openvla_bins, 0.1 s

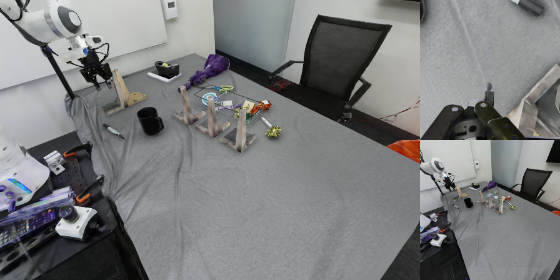R -479 -238 971, 24 82 52, -94 7 33, 62. Camera 611, -6 -73 -68

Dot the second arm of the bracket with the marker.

131 143 128 111 112 111 179
